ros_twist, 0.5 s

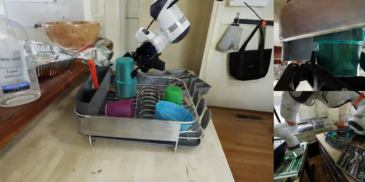R 715 29 150, 29 84 -45, -94 33 2, 72. Camera 422 630 405, 33 -83 -44, -92 -39 4

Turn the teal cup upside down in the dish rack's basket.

twist: {linear: {x: 0.001, y: -0.001, z: -0.001}, angular: {x: 0.00, y: 0.00, z: 0.01}}
gripper: {position: 0.085}
